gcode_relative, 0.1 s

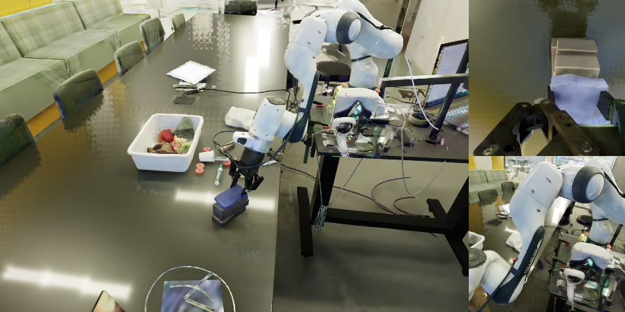R 491 614 97, 31 32 -89, -78 63 -5, 51. Camera 386 1437 833, 12 -81 -58, -99 -14 0

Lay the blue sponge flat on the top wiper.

G91 G1 X0.0 Y0.0 Z0.0 A0.0 B0.0 C0.0 S11.7
